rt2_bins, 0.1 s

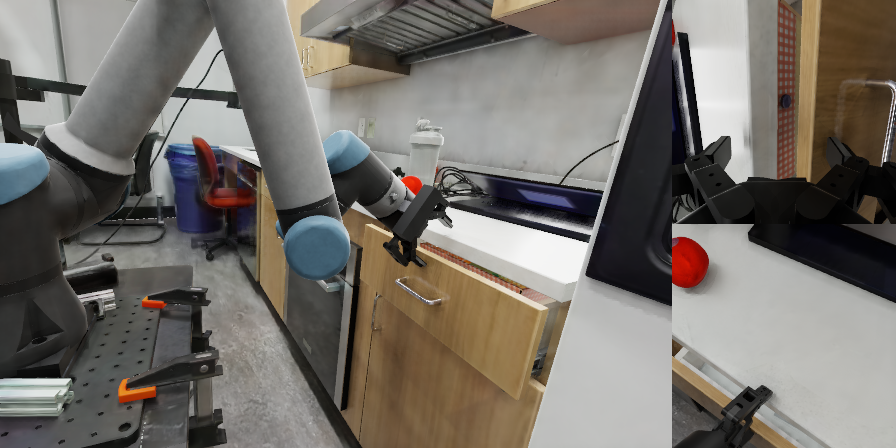R 645 28 -16, 81 8 -58, -58 -5 -81, 85. Camera 217 -464 175, 38 89 -26, 92 -38 7

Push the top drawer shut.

0 133 128 128 128 128 128 0
